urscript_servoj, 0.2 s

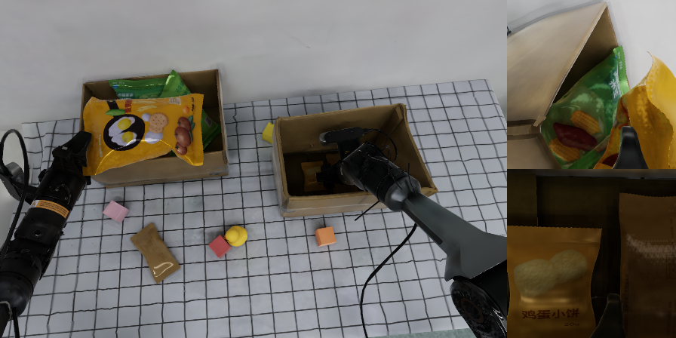R joints 23 117 -79 -20 47 29, 421 -196 45, 25 -17 -95, 5 -98 18, 67. L joints 19 93 -45 47 -37 -108, 453 342 203, 95 -15 -28, 22 -31 93, 42. Camera 176 45 759, 35 -3 -93, -6 -100 1
servoj([0.4080, 2.0413, -1.3869, -0.3543, 0.8155, 0.5126]) # right
rq_move(84) # right
servoj([0.3359, 1.6310, -0.7797, 0.8200, -0.6414, -1.8937]) # left
rq_move(149) # left

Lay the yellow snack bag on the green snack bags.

servoj([0.4047, 2.0368, -1.3898, -0.3447, 0.8157, 0.5045]) # right
rq_move(81) # right
servoj([0.3377, 1.6233, -0.7856, 0.8223, -0.6578, -1.9002]) # left
rq_move(148) # left
